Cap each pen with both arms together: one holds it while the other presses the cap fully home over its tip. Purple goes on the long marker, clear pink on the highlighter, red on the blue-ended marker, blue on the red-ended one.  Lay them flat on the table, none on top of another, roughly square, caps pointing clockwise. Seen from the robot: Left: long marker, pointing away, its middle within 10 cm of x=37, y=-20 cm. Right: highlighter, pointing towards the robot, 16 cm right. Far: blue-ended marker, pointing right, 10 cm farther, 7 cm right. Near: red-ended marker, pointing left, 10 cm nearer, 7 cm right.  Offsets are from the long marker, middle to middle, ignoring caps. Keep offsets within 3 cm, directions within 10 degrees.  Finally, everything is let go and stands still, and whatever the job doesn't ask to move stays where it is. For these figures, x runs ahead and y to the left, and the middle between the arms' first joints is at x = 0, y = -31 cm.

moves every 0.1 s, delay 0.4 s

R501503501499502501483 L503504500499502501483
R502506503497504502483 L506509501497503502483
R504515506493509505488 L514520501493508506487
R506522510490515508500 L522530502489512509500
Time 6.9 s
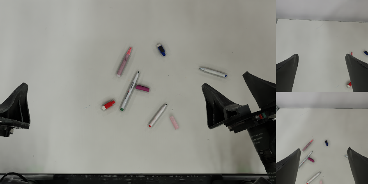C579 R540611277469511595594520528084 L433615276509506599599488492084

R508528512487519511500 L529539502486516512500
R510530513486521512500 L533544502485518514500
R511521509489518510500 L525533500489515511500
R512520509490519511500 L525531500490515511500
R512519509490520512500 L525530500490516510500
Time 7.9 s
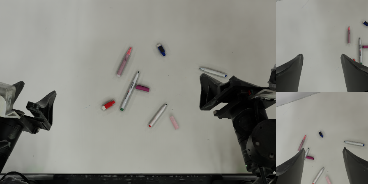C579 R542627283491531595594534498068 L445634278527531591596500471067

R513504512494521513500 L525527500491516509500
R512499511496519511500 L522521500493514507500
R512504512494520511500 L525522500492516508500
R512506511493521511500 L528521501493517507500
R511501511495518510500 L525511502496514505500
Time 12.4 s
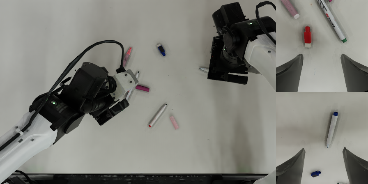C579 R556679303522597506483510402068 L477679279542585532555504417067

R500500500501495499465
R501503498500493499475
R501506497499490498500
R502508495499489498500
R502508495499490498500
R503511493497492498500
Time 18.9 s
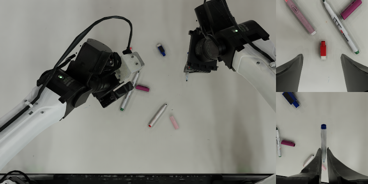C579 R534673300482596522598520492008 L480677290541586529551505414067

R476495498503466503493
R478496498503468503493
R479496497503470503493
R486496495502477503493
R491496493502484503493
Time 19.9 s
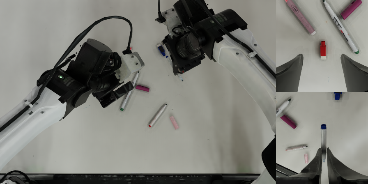C579 R525672298471595509584521551008 L480677290541586529551505414067

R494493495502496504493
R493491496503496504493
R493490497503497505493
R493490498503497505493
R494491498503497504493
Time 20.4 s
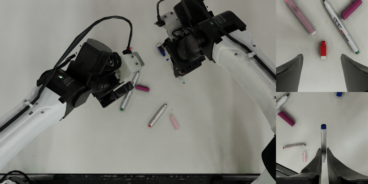C579 R526673297472596506582521553008 L480677290541586529551505414067

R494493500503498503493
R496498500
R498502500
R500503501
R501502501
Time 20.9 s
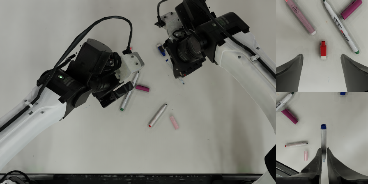C579 R525671296469595507581522555008 L480677290541586529551505414067

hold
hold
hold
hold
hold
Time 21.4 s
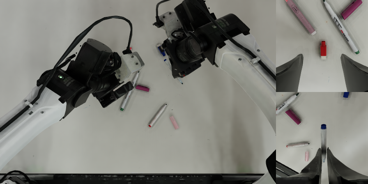C579 R524670296467594508580523556008 L480677290541586530551505414067

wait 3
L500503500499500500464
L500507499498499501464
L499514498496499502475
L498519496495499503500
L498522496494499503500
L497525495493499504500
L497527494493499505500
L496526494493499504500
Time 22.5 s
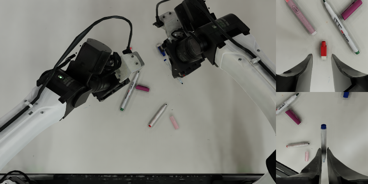C579 R524670296467594508580523556008 L480677290541586530551505414031

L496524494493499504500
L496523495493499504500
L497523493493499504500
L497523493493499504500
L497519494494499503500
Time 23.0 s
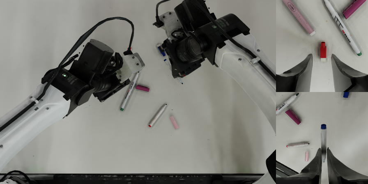C579 R524670296467594508580523556008 L480681290539588527551504414031

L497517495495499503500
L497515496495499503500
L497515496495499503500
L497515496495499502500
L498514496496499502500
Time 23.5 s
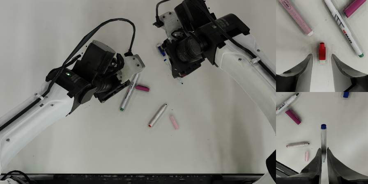C579 R524670296467594508580523556008 L479684289538589525551502414031

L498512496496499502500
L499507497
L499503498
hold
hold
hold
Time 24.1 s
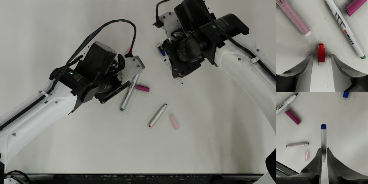C579 R524671296467594508580523556008 L479687288536591522552500415031

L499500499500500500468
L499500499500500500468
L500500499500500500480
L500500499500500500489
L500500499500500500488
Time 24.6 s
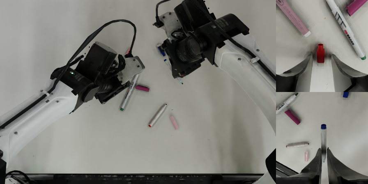C579 R524671296467594508580523556008 L479687288536591522552500415031

L499500500500500500488
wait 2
L501494500502501499490
L501488501503501498490
L503477504506501496490
L503465506509500494490
L505461506510500493490
L504463505509500493490
L504477501505497492490
L504488498500493490490
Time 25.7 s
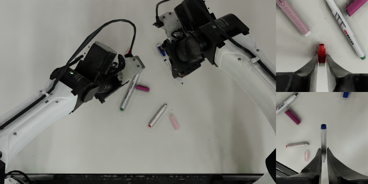C579 R524671296467594508580523556008 L479686288536590523552501415012

L507493494497489485490
L509495492495486481490
L511494491494483478490
L513492493495482476490
L517490494495481474490
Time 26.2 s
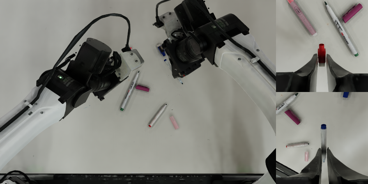C579 R524671296467594508580523556008 L481676290543585531556503417012

L518489495495481473490
L520488497496481473490
L521487498496481473490
L523486498496481473490
L526485497496481473490
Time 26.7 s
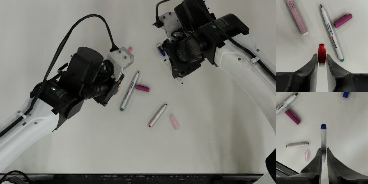C579 R524671296467594508580523556008 L483677286552578535570484431012

L530484496497482473490
L532484496497482473490
L532483498498480473490
L532484500498479473490
L533486501497478474490
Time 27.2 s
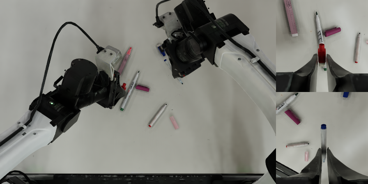C579 R524671296468594508580523556008 L489677284561566543578459452012

L534489501497478474490
L534491501496478475490
L534492501496477475490
L535490502496477475490
L535489503496476474490
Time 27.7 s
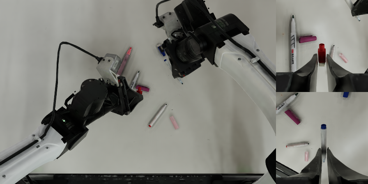C579 R524671296468594508580523556008 L501674281567552553572436471012

L536487504496476474490
L539483506496475473490
L541477509498476473490
L538474511499477474490
L530477510499480477490
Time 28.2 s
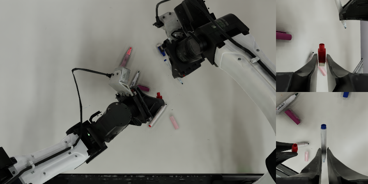C579 R524671296468594508580523556008 L515676277565542563559420492012

L522482510499482481490
L517485509499485484490
L514488507500487486490
L512489506500489488490
L509490505501492491490
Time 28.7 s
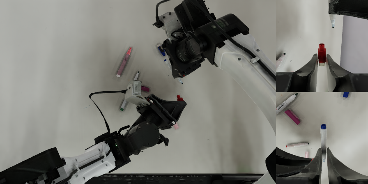C579 R524671296468594508580523556008 L530675276558532575539408508012

L505491507501494493490
L501491510502495494490
L500493510502496495490
L499493511502497496490
L499493511502497497490
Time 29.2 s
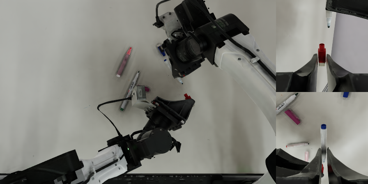C579 R524671296468594508580523556008 L535673277553527580527405514012

L499492511502497497490
L499492510502497497490
L500493508502498497490
L501493507502498497490
L501493507502498497490
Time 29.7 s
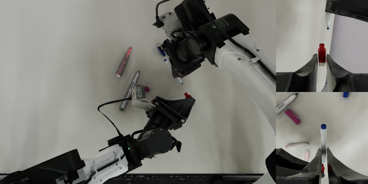C579 R524671296468594508580523556008 L535673278552527581525404515012

L501493507502498497490
L500494507502498498490
L499496505
L499499503
hold
hold
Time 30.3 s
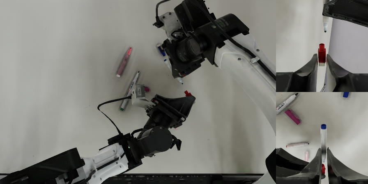C579 R524671296468594508580523556008 L535672279552525582523404515012

hold
hold
hold
L499500501501502501490
L498500503501503501490
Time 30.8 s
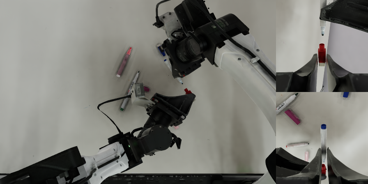C579 R524671296468594508580523556008 L535671280551524583522404514012

L497499505502503502490
L497500505502504502490
L498501501501505502490
L500502498501505501490
L501503495500504501490
L500503494500504501490
L500505494499503502490
L500505494499503502490
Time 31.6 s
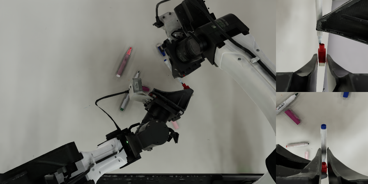C579 R524671296468594508580523556008 L534670283550522583523403512012

L499505495499502502490
L498505496
L498505497
L497505497
L497504498
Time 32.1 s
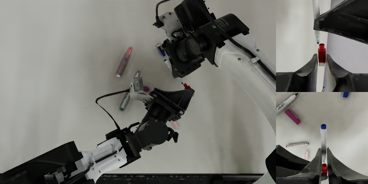C579 R524671296468594508580523556008 L534670283552521583523403511012

L498502499
hold
hold
hold
L499499502
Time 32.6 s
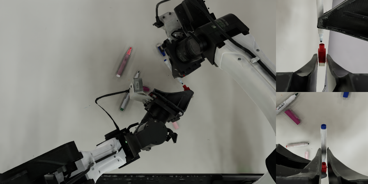C579 R524671296468594508580523556008 L534671282553523582524404511012

L497499504
L495500508500498500490
L492499512500497500490
L491499514500496500490
L491499513500497500490
R505503492496500498493 L485499518501492500490
R509505484493500496493 L477498526502487501490
R514507476489500494493 L470497532502483501490
R516509472487500492493 L466498536503480502490
